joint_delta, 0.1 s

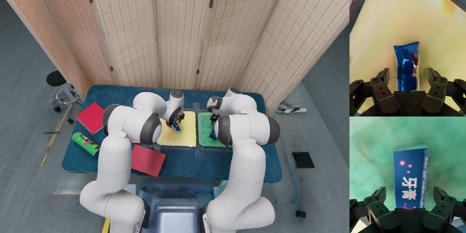R joints 8 34 -12 -112 17 134 -34, 566 -273 31, -18 9 -98, -44 -90 -1, 80. L joints -14 33 -6 -115 7 147 -106, 562 34 32, 0 1 -100, 58 -82 -1, 64. Camera -87 17 1123, 55 2 -84, 7 -100 2

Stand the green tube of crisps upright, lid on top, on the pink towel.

R520401475473465432527499 L523401487471461430536521
